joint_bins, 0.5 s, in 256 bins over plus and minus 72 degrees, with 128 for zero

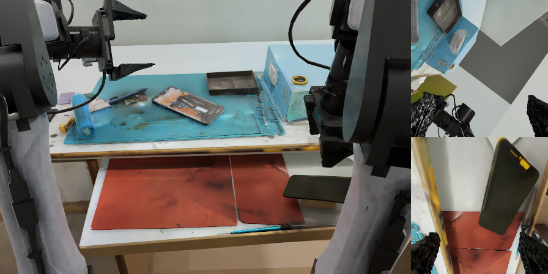R joints -15 95 76 -69 -4 74, 294 -215 115, 6 6 -100, -100 -1 -6, 80. L joints 14 117 94 -23 74 -80, 495 105 225, 41 -89 -20, 59 9 80, 93. Camera -149 -11 522, 76 0 -65, -2 -100 -2

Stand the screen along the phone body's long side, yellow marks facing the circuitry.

124 130 112 141 129 133 215 128 128 128 128 128 128 254
